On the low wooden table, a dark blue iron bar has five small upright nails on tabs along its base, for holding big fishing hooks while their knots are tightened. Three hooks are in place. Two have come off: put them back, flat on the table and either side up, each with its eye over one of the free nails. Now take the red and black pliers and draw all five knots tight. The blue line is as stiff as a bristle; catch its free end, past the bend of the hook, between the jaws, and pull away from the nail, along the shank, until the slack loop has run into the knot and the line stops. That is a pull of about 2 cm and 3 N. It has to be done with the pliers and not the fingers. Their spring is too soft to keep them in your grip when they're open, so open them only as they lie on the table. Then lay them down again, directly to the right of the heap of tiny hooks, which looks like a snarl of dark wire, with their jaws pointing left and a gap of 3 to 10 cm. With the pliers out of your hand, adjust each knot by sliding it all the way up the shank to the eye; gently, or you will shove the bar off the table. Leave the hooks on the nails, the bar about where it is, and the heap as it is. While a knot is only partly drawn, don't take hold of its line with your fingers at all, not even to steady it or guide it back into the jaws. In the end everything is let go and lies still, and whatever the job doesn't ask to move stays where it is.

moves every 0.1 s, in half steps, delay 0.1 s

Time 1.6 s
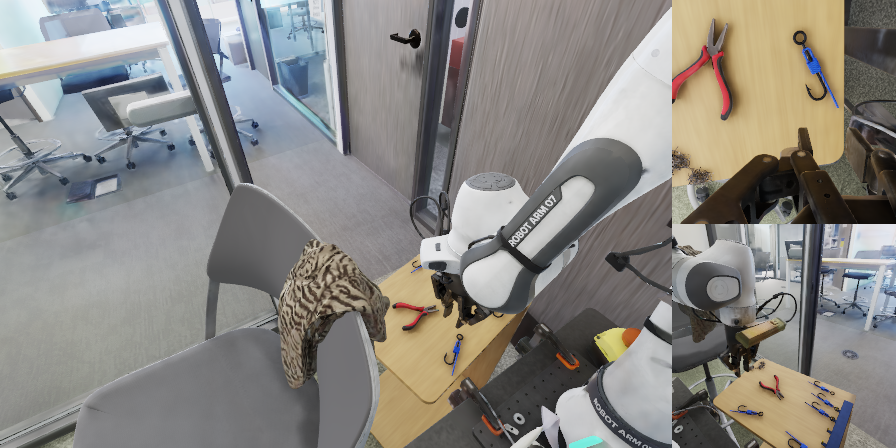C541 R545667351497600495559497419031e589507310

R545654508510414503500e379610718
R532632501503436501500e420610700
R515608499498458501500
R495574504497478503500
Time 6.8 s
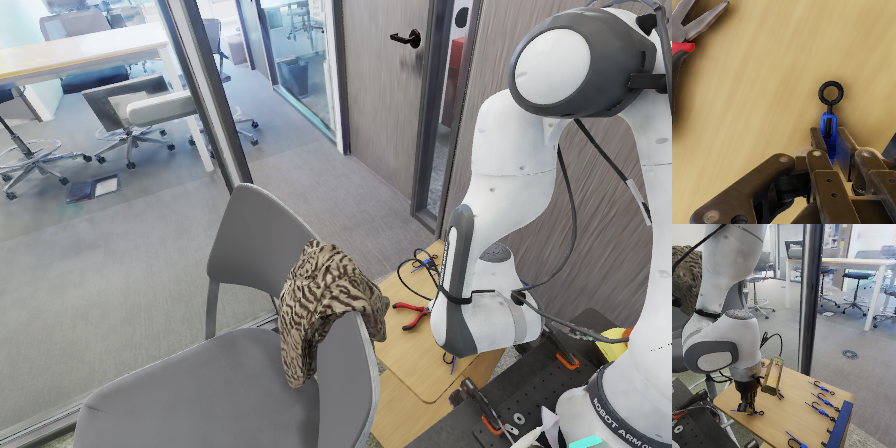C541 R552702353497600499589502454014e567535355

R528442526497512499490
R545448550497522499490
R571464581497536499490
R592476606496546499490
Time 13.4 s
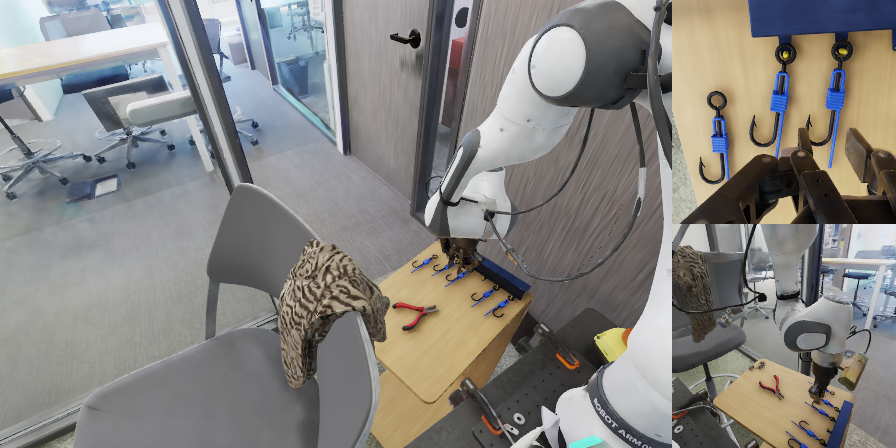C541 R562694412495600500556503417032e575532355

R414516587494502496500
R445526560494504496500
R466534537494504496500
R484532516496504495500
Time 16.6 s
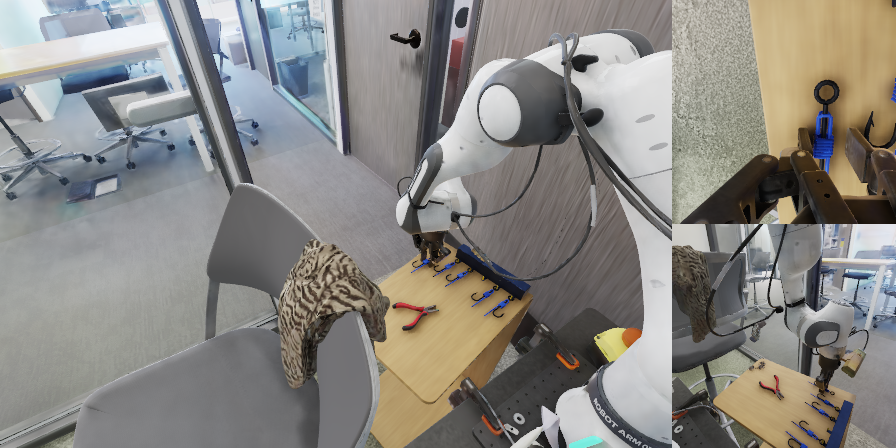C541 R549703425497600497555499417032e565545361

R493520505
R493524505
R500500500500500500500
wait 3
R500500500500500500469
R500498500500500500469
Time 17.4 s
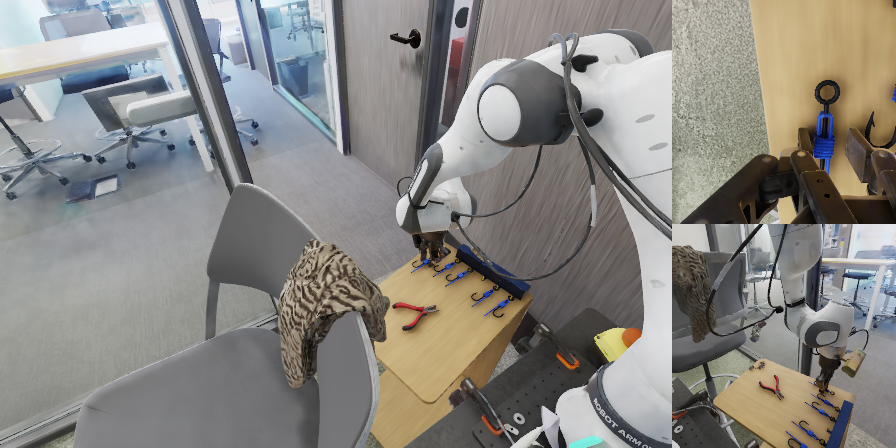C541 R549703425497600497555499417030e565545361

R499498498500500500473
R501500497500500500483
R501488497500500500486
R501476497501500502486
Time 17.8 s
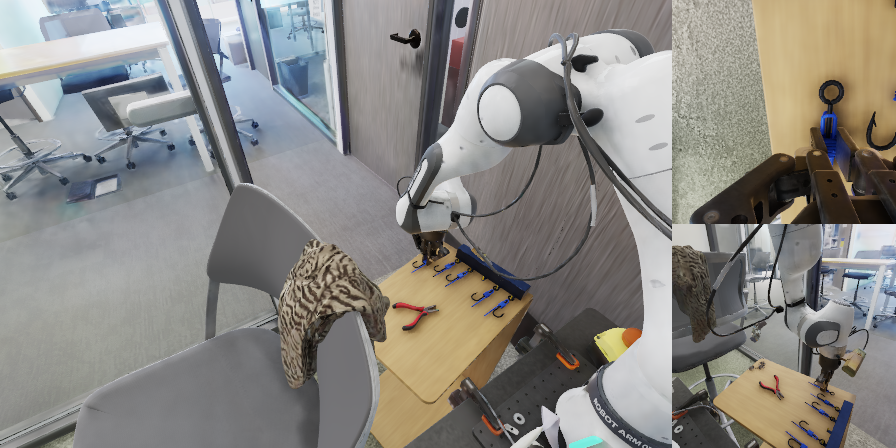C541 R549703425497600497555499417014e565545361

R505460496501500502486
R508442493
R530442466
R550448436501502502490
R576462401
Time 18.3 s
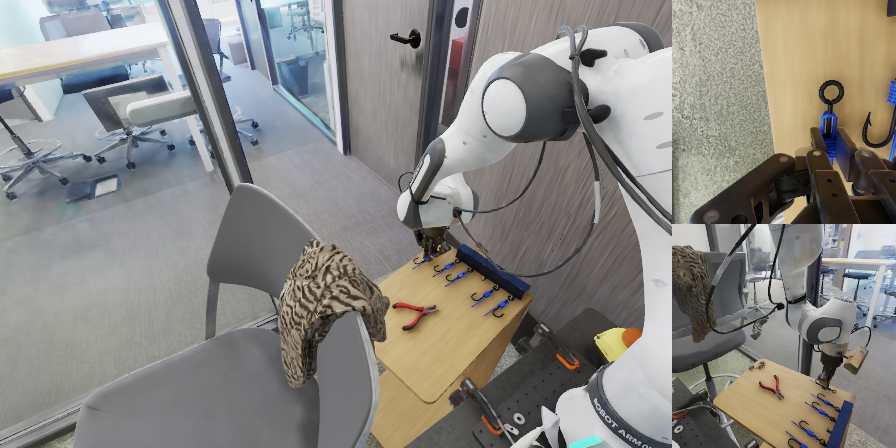C541 R550699425497600497555499416014e567542360

R593472385503502503490
R609476381506502504490
R613476382506502506490
R603476407506502506490
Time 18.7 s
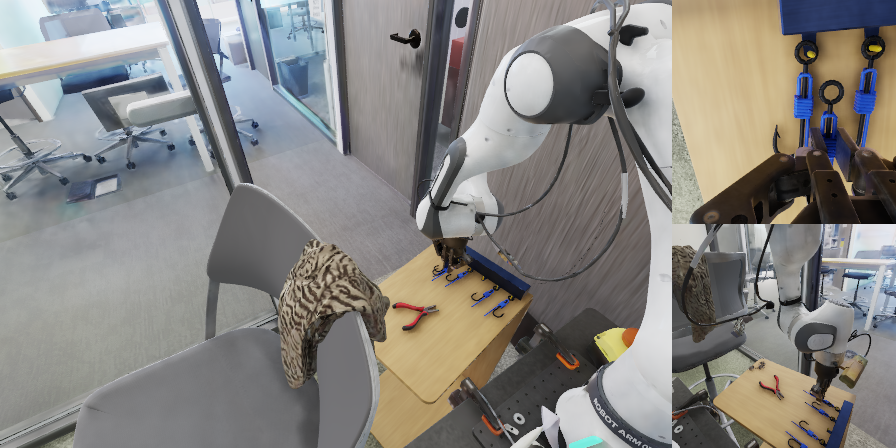C541 R564699411498600496553497415014e572536358

R588478431506500504490
R557484463506500504490
R533490486508498504490e542488500
R511494496508498504490
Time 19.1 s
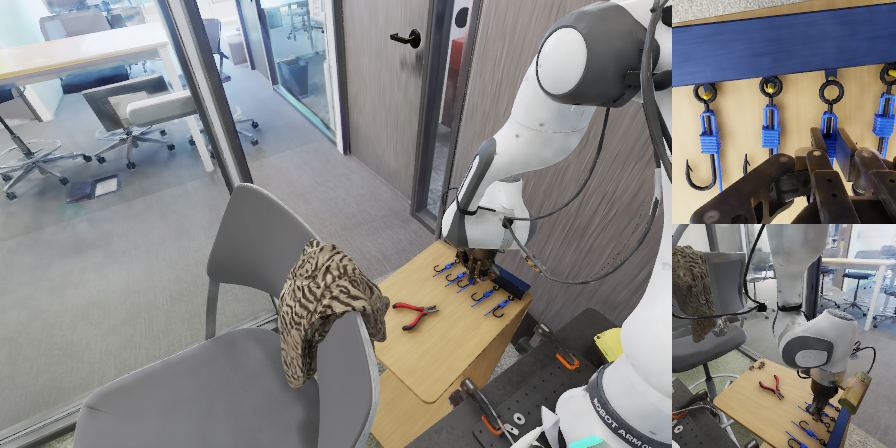C541 R577700402497600495551497414014e581534359

R502498499508496504490
R499498498507496502490
R500498500507496502490
R502496499506496500490
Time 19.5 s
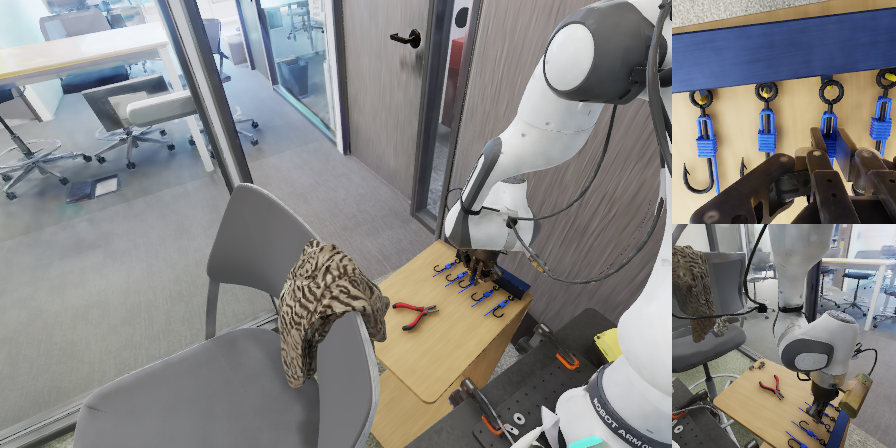C541 R578700401496600496551498414014e583534359

R504496499506496500490
R504494501506496500490
R504494501506496500490
R504496499
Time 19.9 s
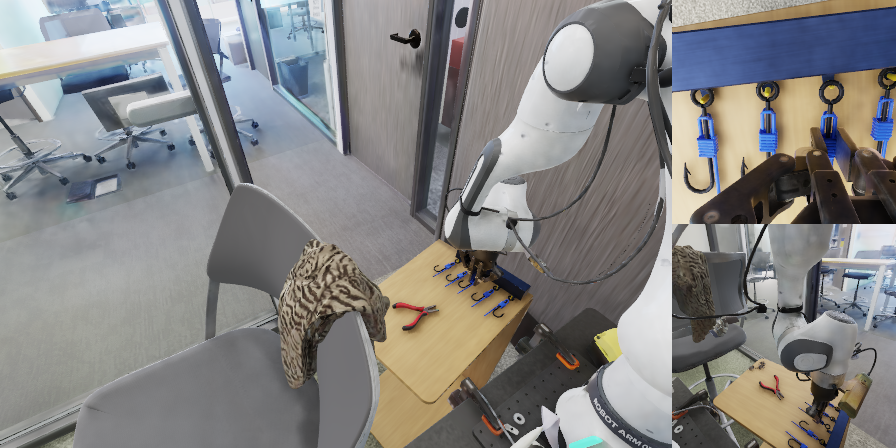C541 R578700402496600497551499414014e584534359

R503496497
R501496497
R502496499
R500494500
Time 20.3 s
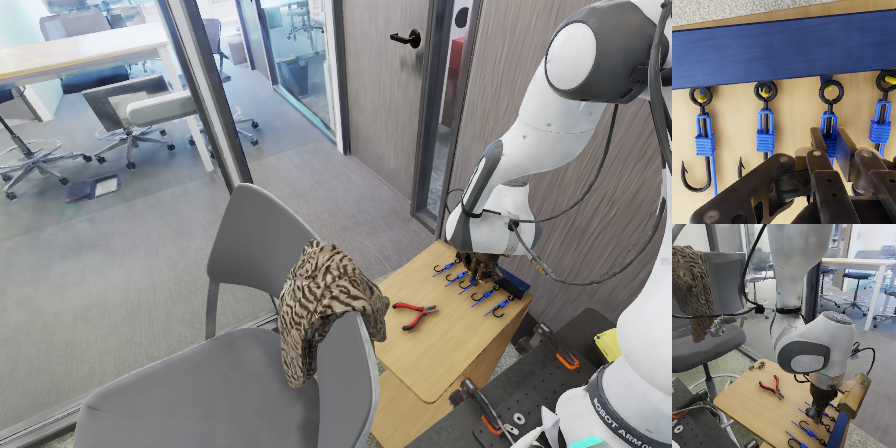C541 R578700401496600498553501415014e584534359

R498494501
R498494501
R498494501
R498496501
R500496500
hold
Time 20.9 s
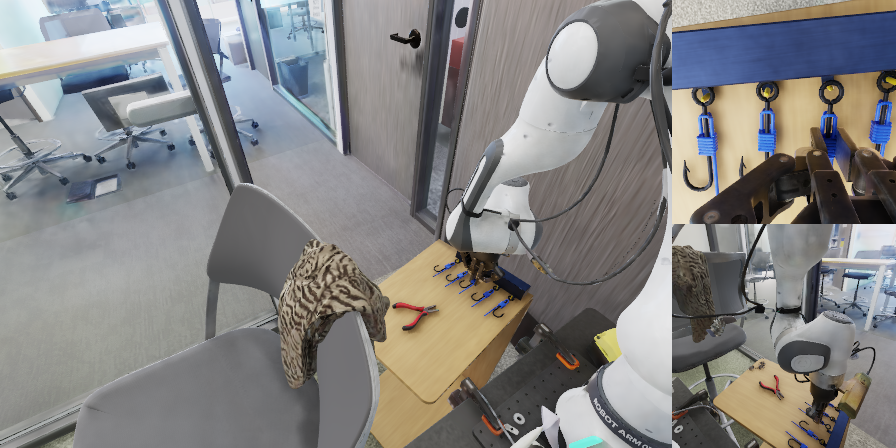C541 R578700402496600499553501415014e584534359

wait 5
R500504500
R501508502
R501508502
R501508502
R501508502
R501508502
R501508502
R501508502
R501510502
R499514503
R499518503
R498520505
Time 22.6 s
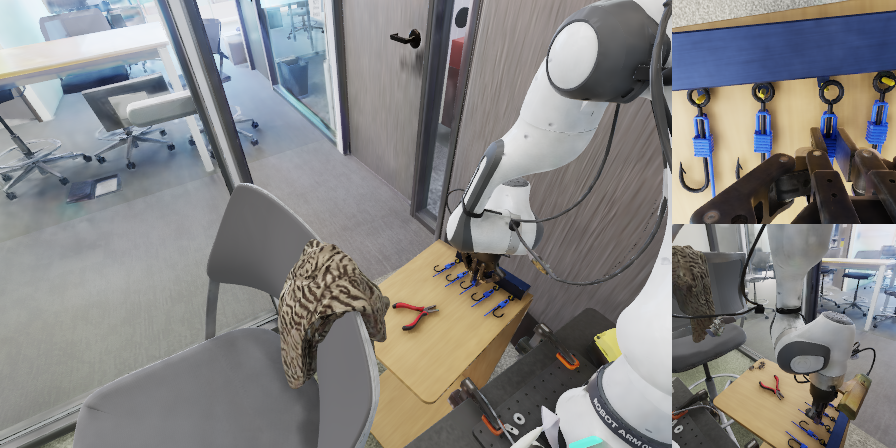C541 R579700401496600498552500415014e584534360

R496518508
R496518506
R496514506
R498512505
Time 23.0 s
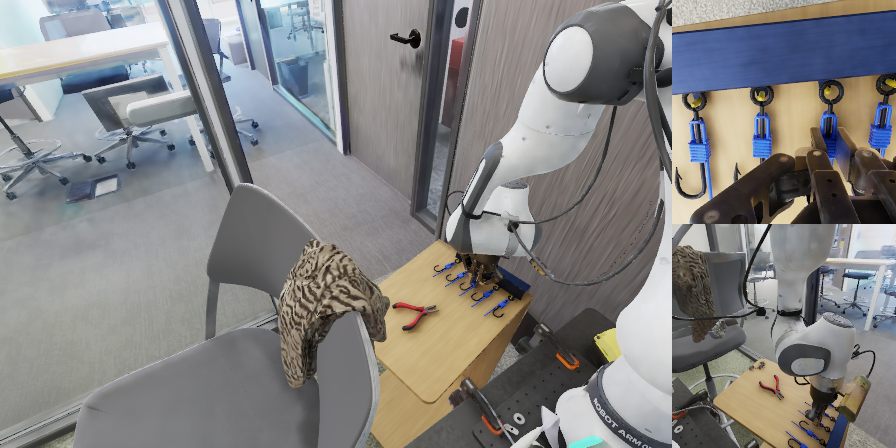C541 R578702401496600498552500415014e585535361

R498508505
R498506505
R498506505
R498506505
R498504505
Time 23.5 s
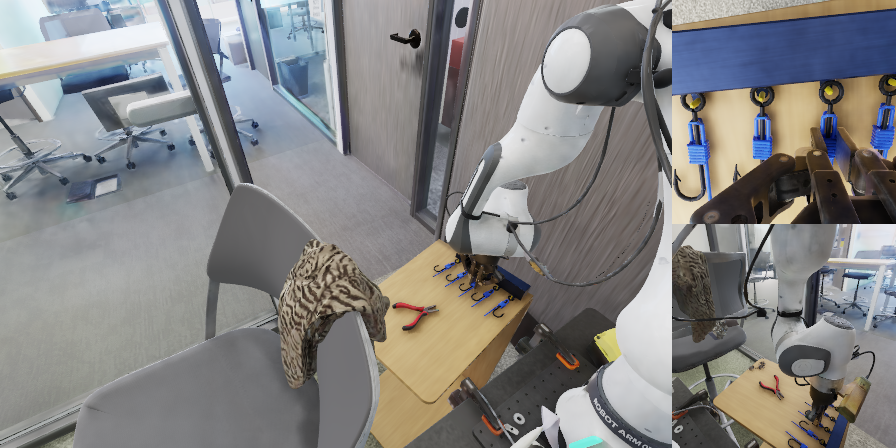C541 R578703401496600497552500415014e585536361

R500504506
R500502506
R500500506
R501498504
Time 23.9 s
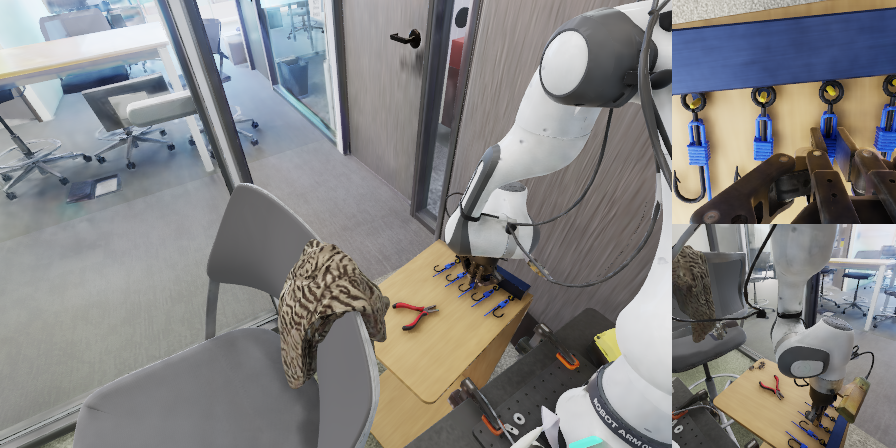C541 R578704401496600498553500415014e584537362

hold
hold
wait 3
R499500498500500500514
R499500498500500500512
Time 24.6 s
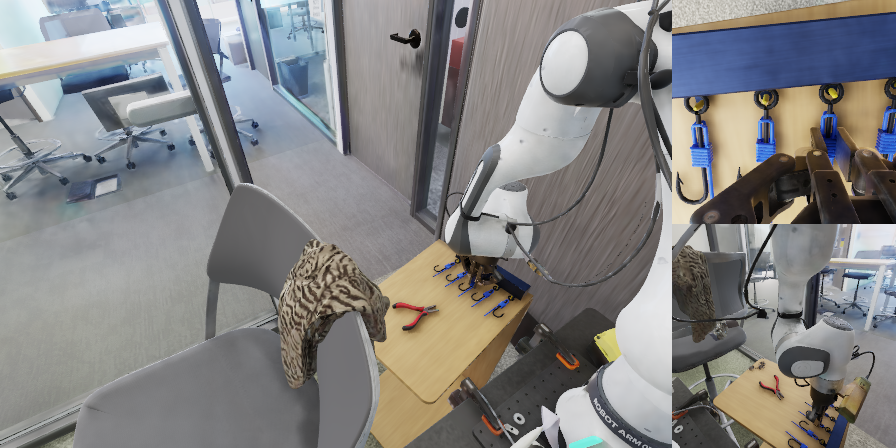C541 R578704402496600498553501415014e585537362

R499488498500500500512
R500478500
R502460499
R502442499
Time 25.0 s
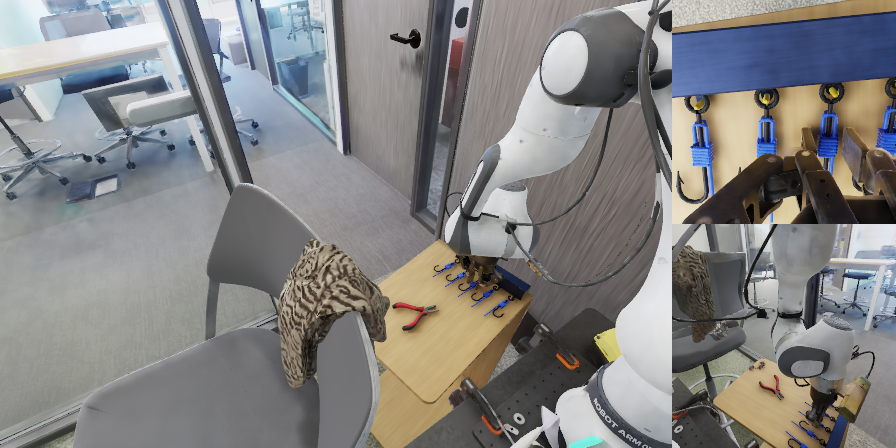C541 R578703402496600499553501415027e585536361

R490442489498502501500
R478446474496504499500
R439456447494512500540
R405462429493520498540
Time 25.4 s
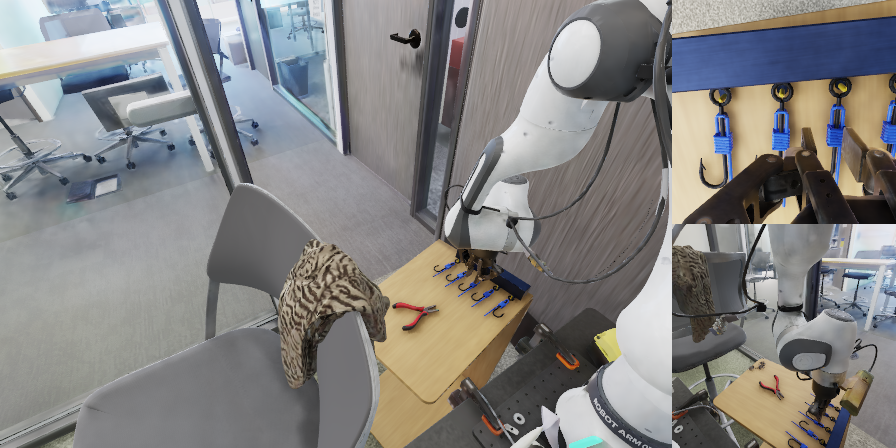C541 R576698404495600501552503415028e583533358

R370466414493526498540
R350466404495528498540
R343464402495530498538
R348464405497532499528
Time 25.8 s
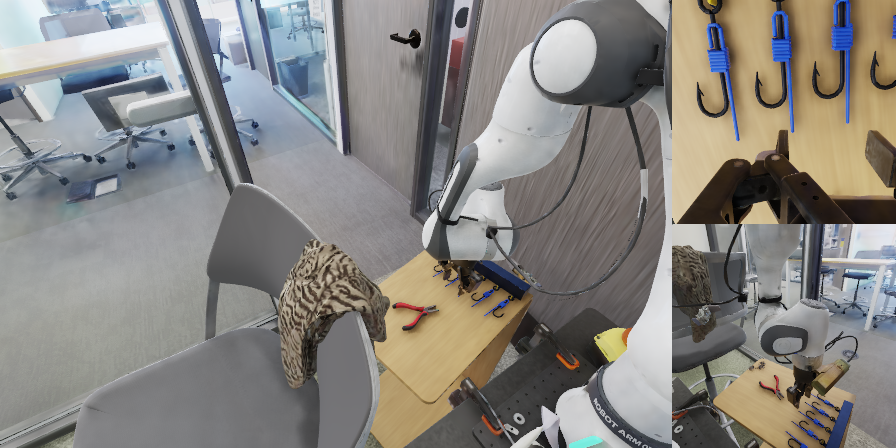C541 R557696394495600499543501410064e573530353

R364464414497532499519
R382466423497530499509
R419478444497524497500
R450492460497520497500
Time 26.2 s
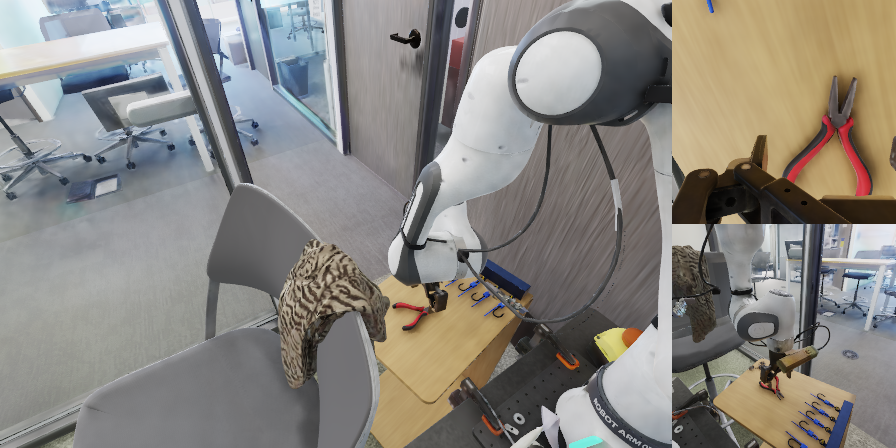C541 R534694382495600499531501405087e560529343

R480500479497514497500e490498489
R497506492497510497500e499504503
R506506498497506499500
R506506498
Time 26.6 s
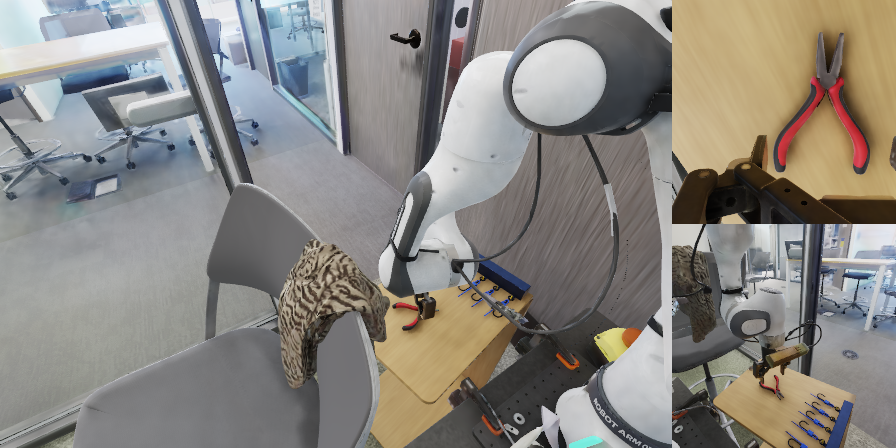C541 R529694379495600499525501403087e557529340

R504504499
hold
hold
hold
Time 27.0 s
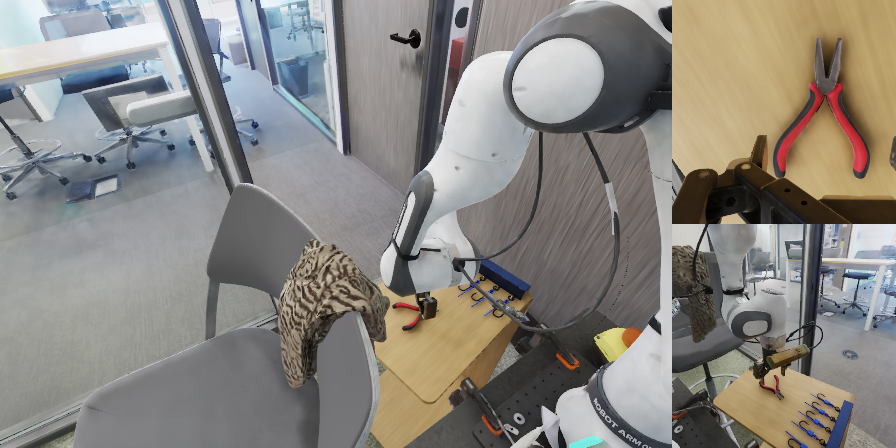C541 R530694379495600499524500403087e558529341

hold
hold
hold
hold
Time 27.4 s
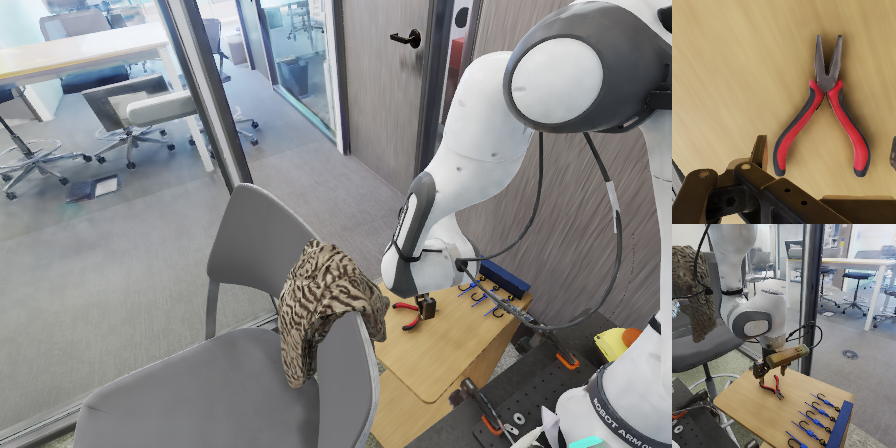C541 R530694379495600499524500403087e558529342

hold
R502502499
hold
R501504497
R501506497
R499520498
R498534501
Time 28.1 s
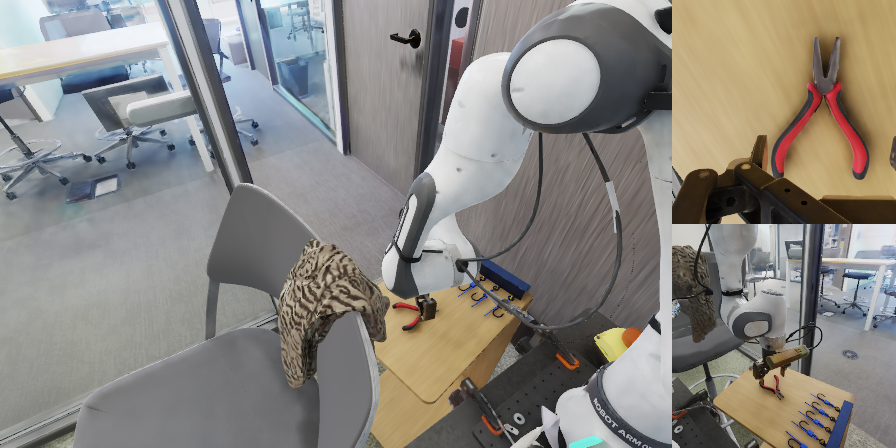C541 R530695378496600498524499403087e557530342

R498544501
R495550504
R492540507
R491526510
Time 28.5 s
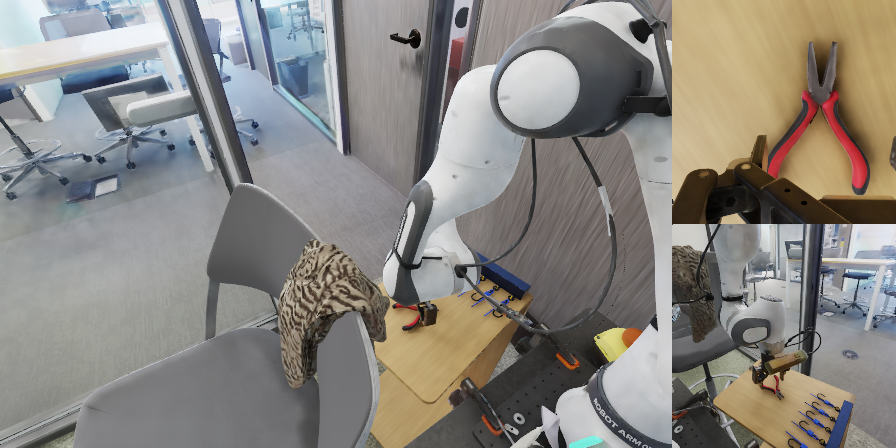C541 R531700377496600498523499403087e556533345

R491514510
R491506510
R493502509
R493502509
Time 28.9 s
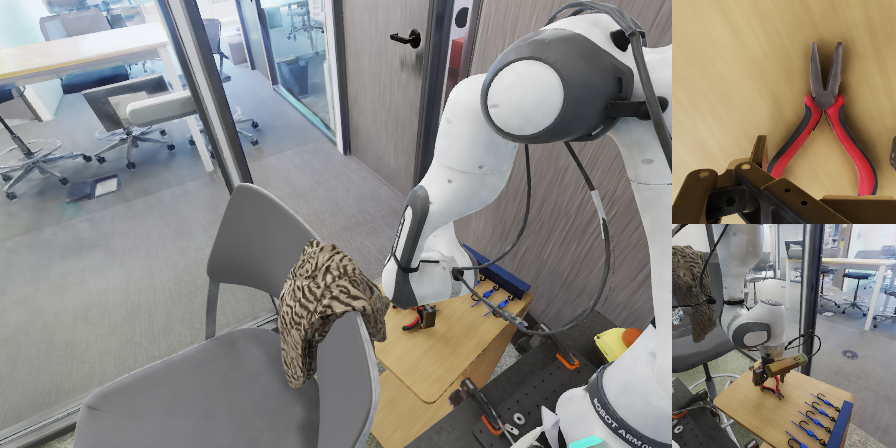C541 R531702377496600498523499403087e555535347

R494502506
R497504503
hold
hold
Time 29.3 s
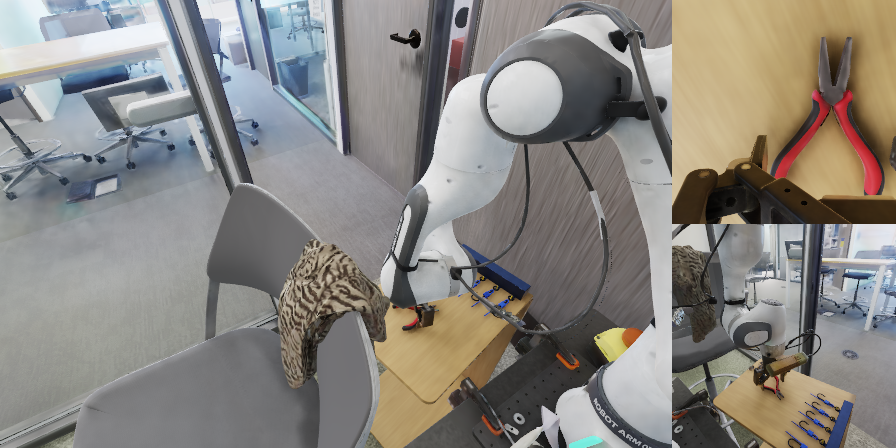C541 R530702378496600499524500403087e555535347

hold
hold
hold
hold
R500498500500502500460
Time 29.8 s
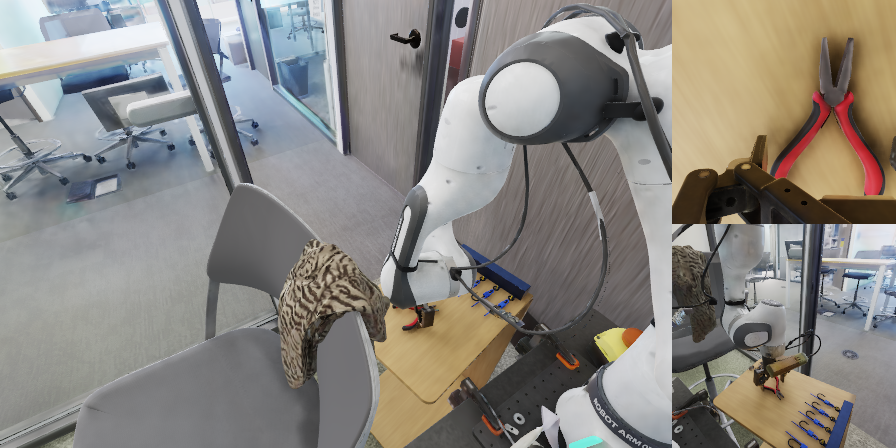C541 R530703378496600499524500403087e555536348

R500496500500502500460
R500496500500502500460
R500494500500502500460
R500494500500500500460
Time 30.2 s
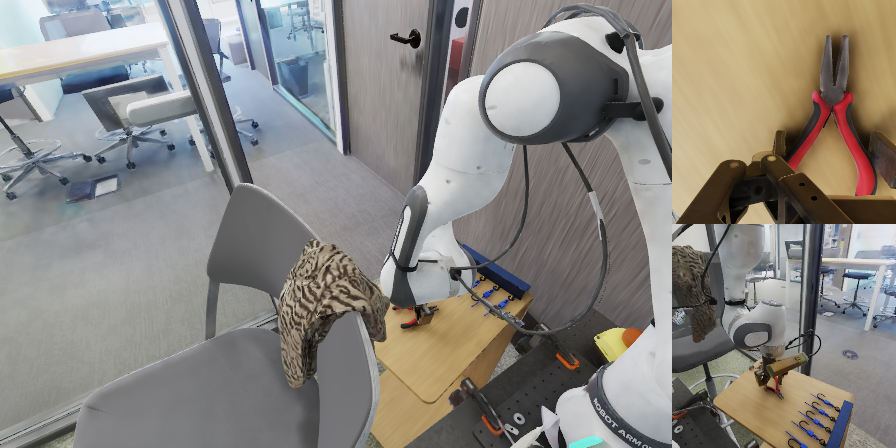C541 R530703378496600499524500403058e555536348

R502494499499500498460
R504486499499500498460
R504476499499500498460
R508460497499498498460
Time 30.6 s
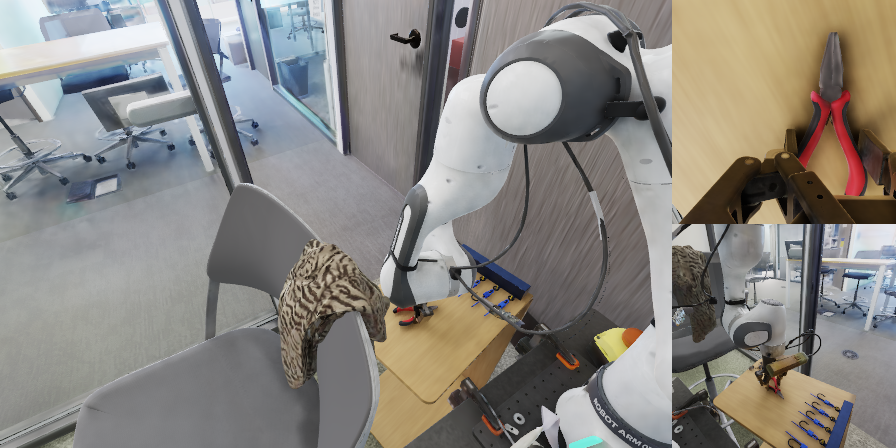C541 R530702378495600499524500403049e556535347

R511444494
R541446477497488499490
R571452456497480499490
R609464436497470499490
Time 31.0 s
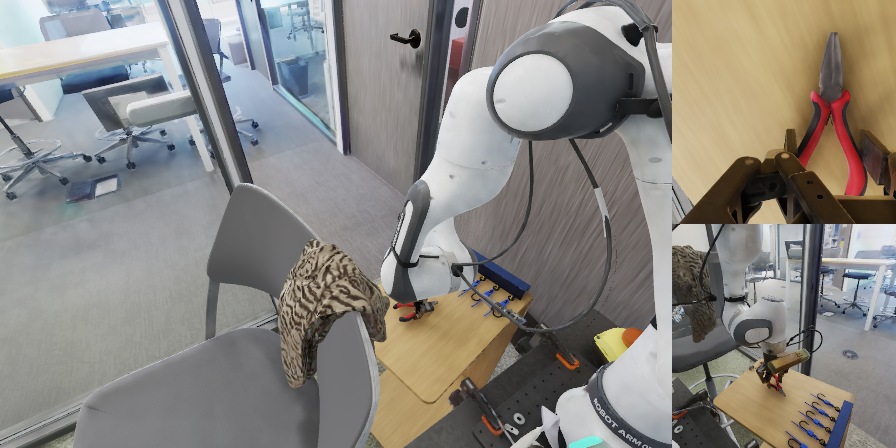C541 R531699379495600500526501404049e557533346

R632472428497464499490
R640478428500460500490
R636480429500458500490
R605488442501466502490
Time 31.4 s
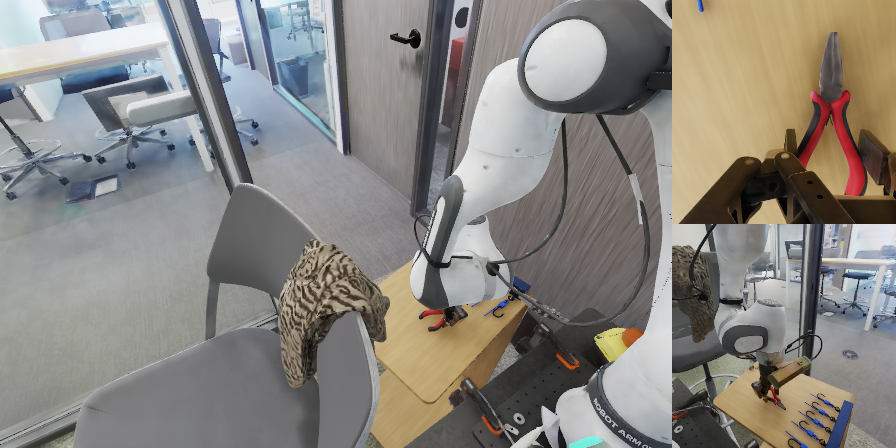C541 R548698371496600498541500409049e567530350

R573496453501474502490
R536510468501482502490
R512522479501488502490
R498528484501492502490
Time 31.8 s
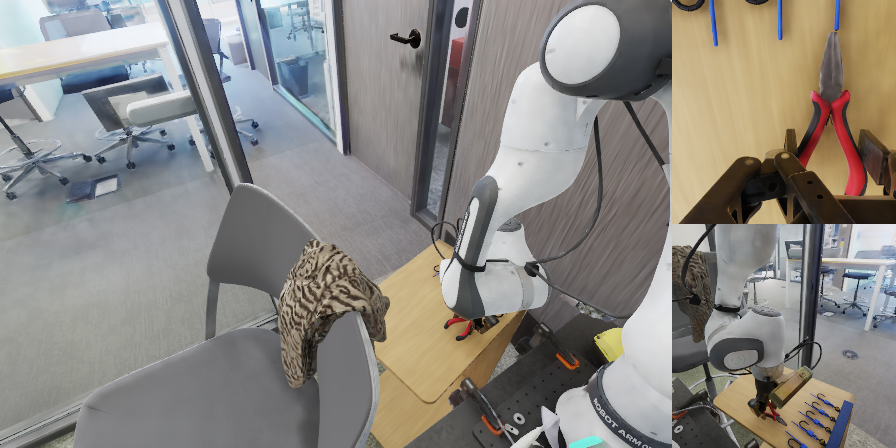C541 R560699366496600498551500414049e576531354

R493528487
R493520492
R495512498
R494506500
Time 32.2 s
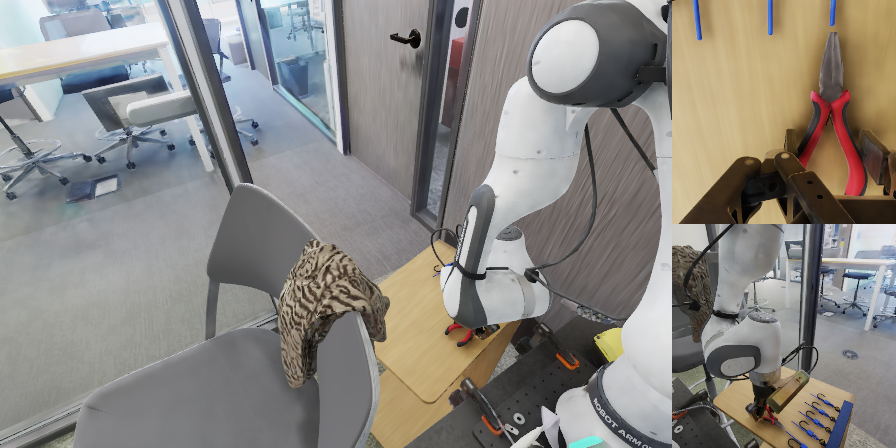C541 R560702364496600498553501415049e575534357

R496502499
R496500499
hold
hold
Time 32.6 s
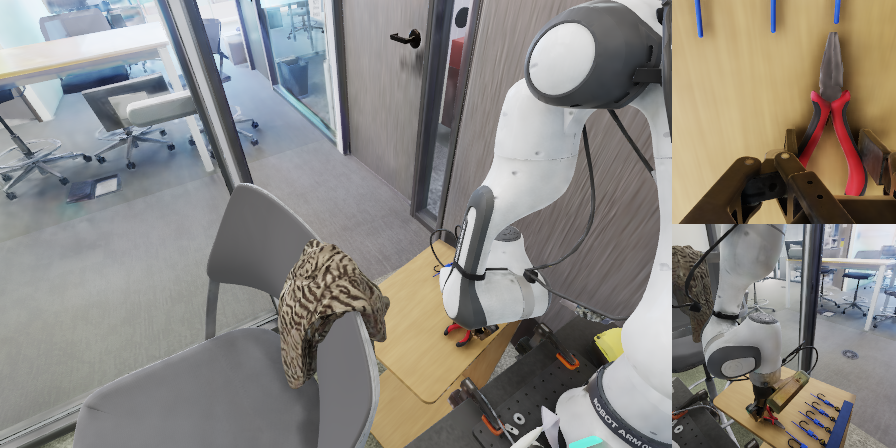C541 R560702364496600499554501416049e575535358

hold
hold
hold
hold
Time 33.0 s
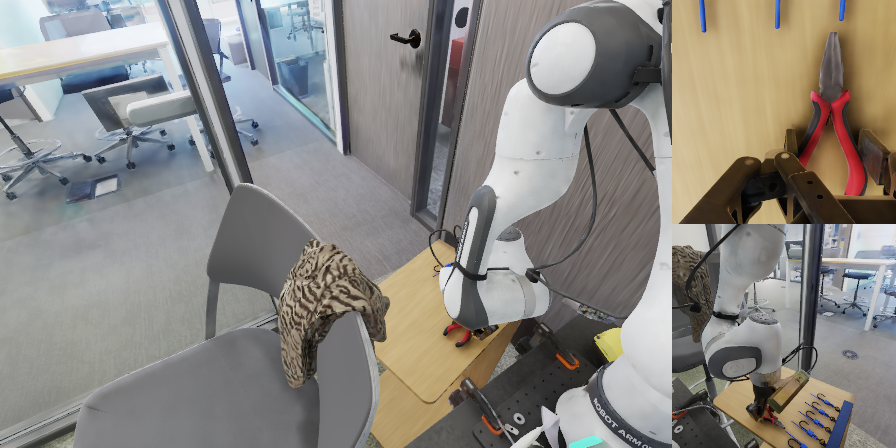C541 R559702364495600498555501416049e575535358

hold
hold
R502500499499502498527
R502500499499500498527
